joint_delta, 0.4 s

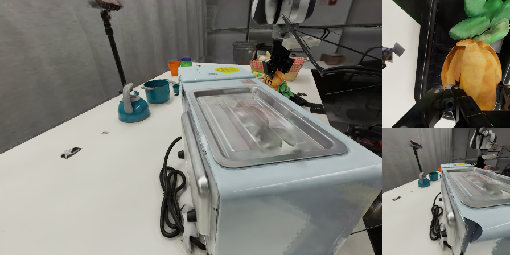R joints 9 53 -55 -110 60 130 -32, 444 -413 79, 0 0 -100, 71 70 0, 39. Camera 408 450 336, 40 -76 -51, -90 -44 -4

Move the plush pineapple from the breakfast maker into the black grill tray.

R477528525517521515491464
